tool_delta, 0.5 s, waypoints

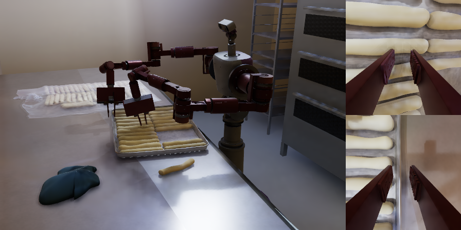R -355 703 1927, 5 88 -48, -98 -5 -20, 26. L -166 724 1864, 15 95 26, 97 -20 14, 24. Base. Camera 777, 0 34 94, 100 0 0

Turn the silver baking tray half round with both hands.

R504493502502499501499 L441343437527517502501 B500500500
